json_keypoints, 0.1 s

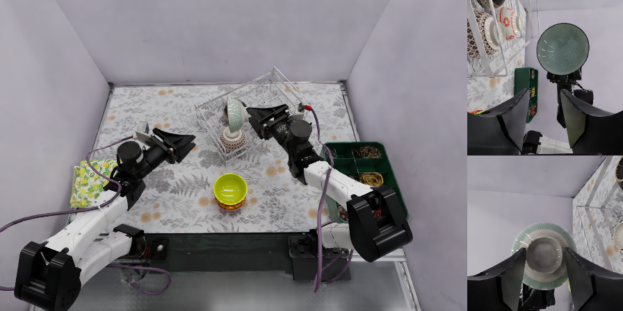R 371 -86 261, 86 51 -2, 5 -11 -99, 48. L 287 112 237, 77 -63 -12, 4 -14 99, 40. Camera -127 -29 888, 48 1 -88, -1 -100 -1
{"right": {"points": [268.1, -147.0, 263.0, 369.5, -81.8, 294.9, 372.8, -89.4, 227.2]}, "left": {"points": [194.6, 186.8, 251.8, 288.3, 107.4, 266.8, 285.8, 116.0, 207.3]}}

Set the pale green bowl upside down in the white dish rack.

{"right": {"points": [307.2, -156.2, 264.4, 408.0, -90.7, 253.9, 408.5, -100.3, 230.2]}, "left": {"points": [191.9, 210.2, 253.5, 273.9, 116.5, 250.7, 274.6, 142.8, 189.3]}}
